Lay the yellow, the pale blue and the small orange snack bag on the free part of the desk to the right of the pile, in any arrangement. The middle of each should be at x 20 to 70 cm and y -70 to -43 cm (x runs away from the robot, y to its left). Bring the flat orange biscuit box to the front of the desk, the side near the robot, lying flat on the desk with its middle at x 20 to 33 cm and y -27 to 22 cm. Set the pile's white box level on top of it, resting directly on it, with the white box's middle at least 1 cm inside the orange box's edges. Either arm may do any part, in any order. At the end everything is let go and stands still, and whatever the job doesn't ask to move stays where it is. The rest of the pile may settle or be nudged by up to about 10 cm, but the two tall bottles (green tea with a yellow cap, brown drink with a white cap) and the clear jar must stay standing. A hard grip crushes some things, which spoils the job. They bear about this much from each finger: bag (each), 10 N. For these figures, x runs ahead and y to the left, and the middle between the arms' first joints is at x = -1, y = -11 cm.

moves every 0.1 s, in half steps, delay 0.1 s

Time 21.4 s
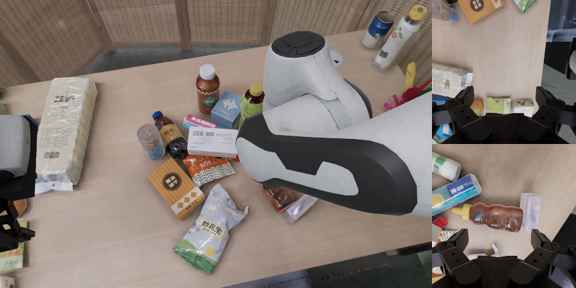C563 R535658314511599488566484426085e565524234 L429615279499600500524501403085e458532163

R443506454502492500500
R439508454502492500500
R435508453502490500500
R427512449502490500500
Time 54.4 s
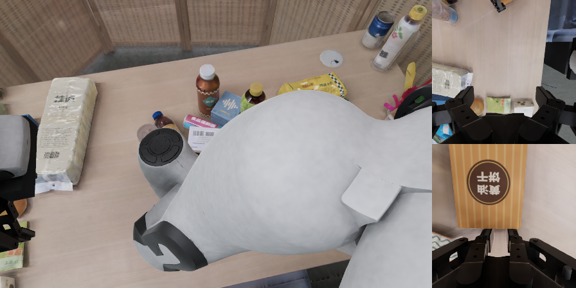C563 R479687300500600502424501435019e533537252 L429615279499600500524501403085e458532163

R508498494
R505498497
hold
hold
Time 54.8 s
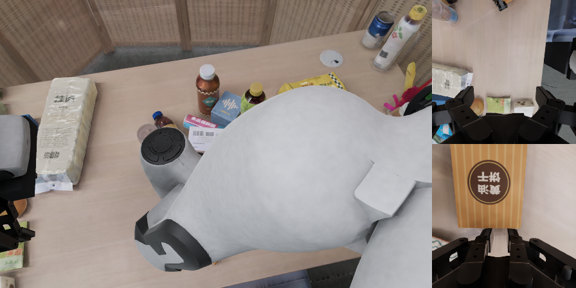C563 R480687299500600500424500435019e534536252 L429615279499600500524501403085e458532163

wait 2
R492488508
R487474513
R473446531502490498540
R461424547505480497540
R446400568509466496540
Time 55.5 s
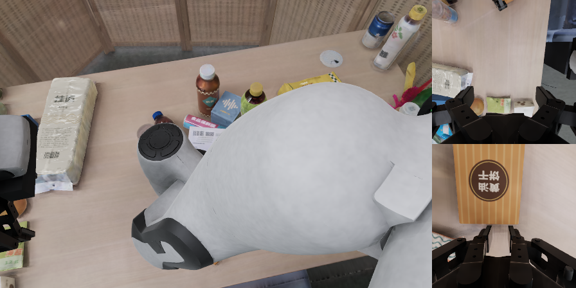C563 R479683300500600499425500434027e536535251 L429615279499600500524501403085e458532163

R440388583513458495540
R455388592516452493540
R473396594516448491536
R510414592517448489528
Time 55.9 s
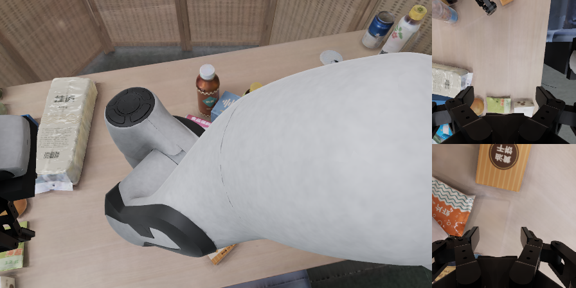C563 R471667309500600504440503420061e541532248 L429615279499600500524501403085e458532163

R541430591517448489519
R568450583514452491511
R582464572514456491500
R589472561512460490500
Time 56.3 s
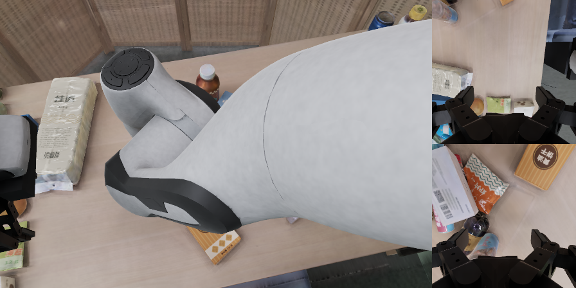C563 R474657319501600509460509409085e545530247 L429615279499600500524501403085e458532163

R593476552512462492500
R588478546512464494500
R581480543513466497500
R562484536513472499500
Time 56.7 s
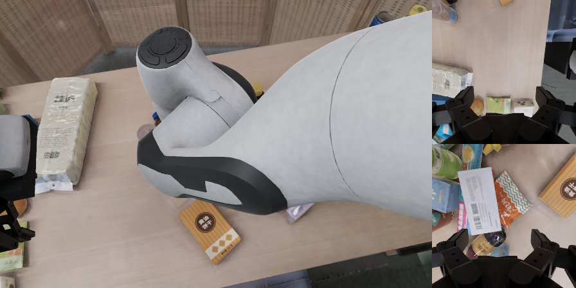C563 R487653327503599513478513403085e552528246 L429615279499600500524501403085e458532163

R546502531513478499500
R531516527510484500500
R521526525510488500500
R517528526508490500500
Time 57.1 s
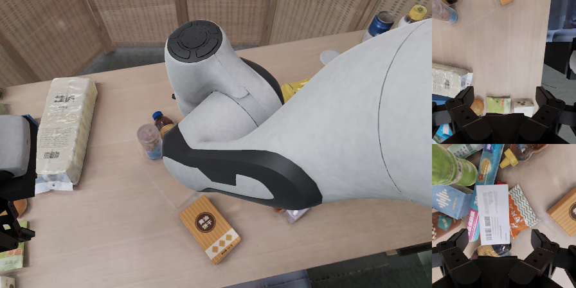C563 R496652331502599515489516402085e556527245 L429615279499600500524501403085e458532163

R514528528508492500500
R508522526508494500500
R503524525508496500500
R501526525508496500500
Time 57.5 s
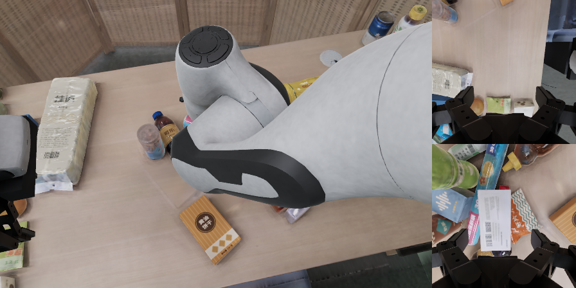C563 R498654332501599516492516402085e556527245 L429615279499600500524501403085e458532163

R499528524508496500500
R499532524508496500500
R499526524508498500500
R499522524506498499500
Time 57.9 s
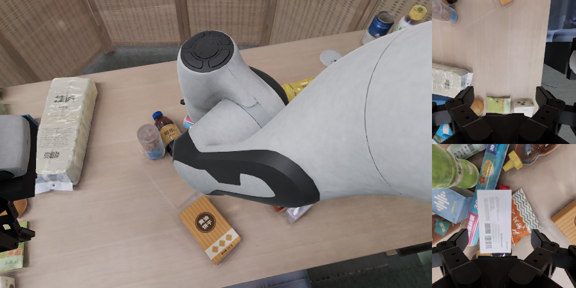C563 R498656332501599516493516402085e555527246 L429615279499600500524501403085e458532163

R499516522506498499500
R499512524506498499500
R497510524508498500500
R497510524508498500500
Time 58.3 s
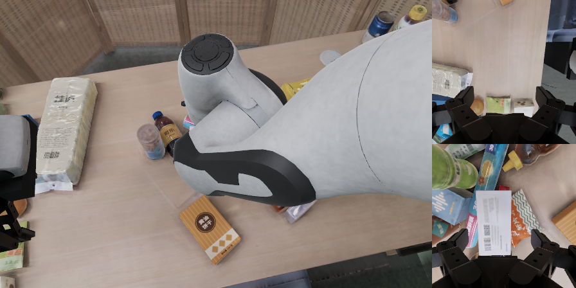C563 R498657332501599516493516402085e554528247 L429615279499600500524501403085e458532163

R498510520506498499500
R497508514
R494504507
R493500505
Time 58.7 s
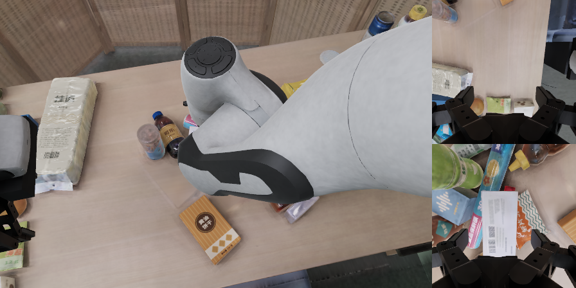C563 R499659335501598519494519402085e553528248 L429615279499600500524501403085e458532163

R493496503
R494496501
R496496499
R500498498
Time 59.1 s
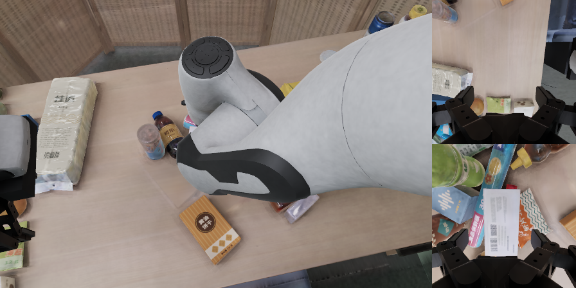C563 R498659335501598520494520402085e553529249 L429615279499600500524501403085e458532163

hold
R505500497
R503500497
R503500497
R503500497
R503500497
R503500497
R503500497
R502516498
R500530502500500498500
R499548506502498498500
R495558511
